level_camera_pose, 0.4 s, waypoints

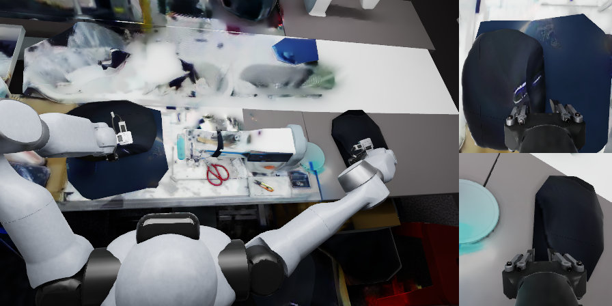R 797 1068 508, 27 87 41, 86 -41 31, 29. L -287 1064 453, -9 96 26, 30 28 -91, 42. Camera 1137, 16 90 41, 98 -18 0
R699767377527587541586459531029 L428766363491596526530528409042

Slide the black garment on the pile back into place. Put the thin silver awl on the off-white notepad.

R702769372532589534560454565030 L428766363491596526530528409043
